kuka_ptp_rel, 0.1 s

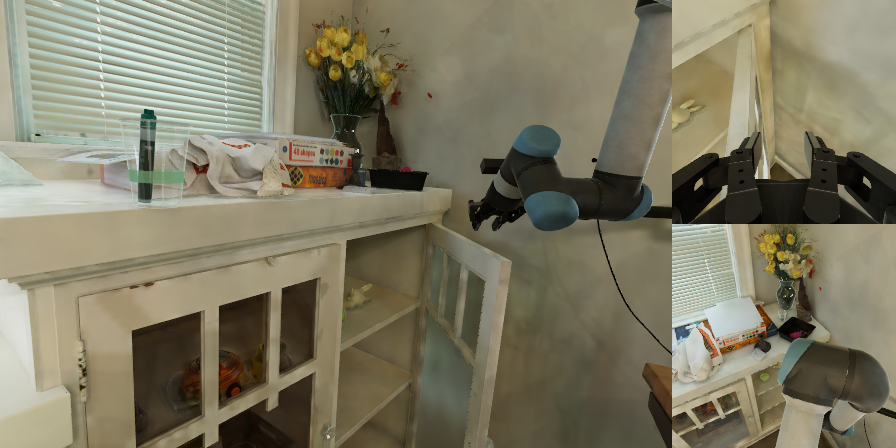R joints -240 -34 115 -218 -96 3, 424 -517 323, 27 -68 -68, -91 -40 4, 40. Camera 389 492 466, 40 -90 -17, -91 -42 6

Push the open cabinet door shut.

PTP_REL {A1 0.14, A2 1.74, A3 -0.77, A4 -1.16, A5 0.07, A6 -0.06}
GRIP(0.0)
